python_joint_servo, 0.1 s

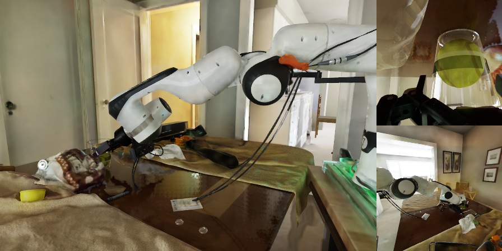R joints 9 86 -20 -42 93 177 -71, 916 -70 61, 82 -3 -57, 4 100 0, 89. Camera 320 717 321, 29 -94 -16, -96 -29 -1
arm.servo_j([0.165, 1.496, -0.342, -0.730, 1.630, 3.092, -1.240])
arm.gripper.move(0.089)

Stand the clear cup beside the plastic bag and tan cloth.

arm.servo_j([0.158, 1.454, -0.305, -0.777, 1.683, 3.097, -1.332])
